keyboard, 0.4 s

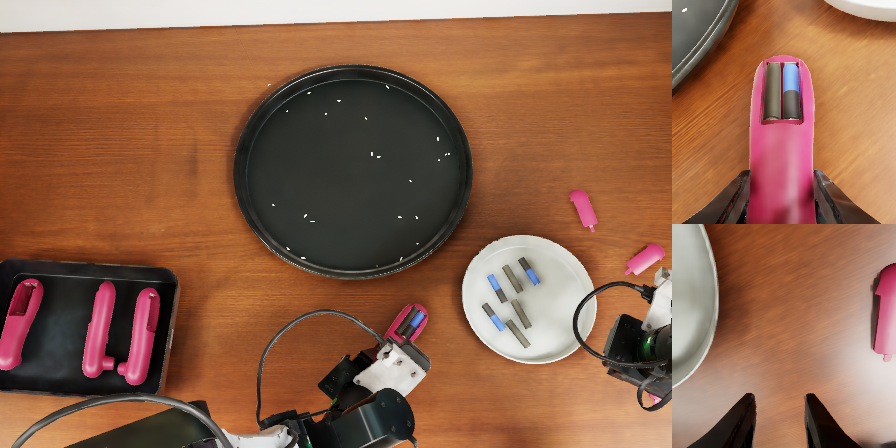R 335 852 143, -5 100 5, 90 7 -43, 25. L 36 892 161, 36 63 69, 75 24 -61, 31. Camera 925, -3 93 37, 100 3 0

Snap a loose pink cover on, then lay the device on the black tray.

R> d47 f23 s7 k1 e2 l2 z11 L> d1 f1 s2 k1 e1 x13
